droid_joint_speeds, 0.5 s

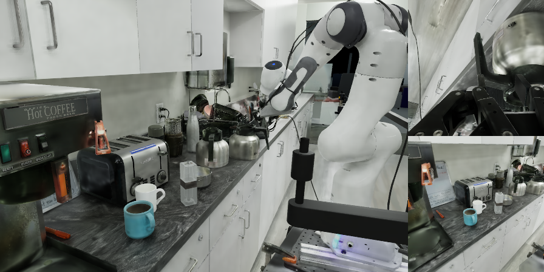R joints -36 -8 -4 -140 -45 161 48, 448 -371 207, 27 -51 -81, 79 61 -12, 41. Camera -83 899 492, 56 -79 -25, -82 -58 0

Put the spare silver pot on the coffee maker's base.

[-0.10, 0.26, 0.09, 0.13, -0.82, -0.02, 1.03, 0.54]
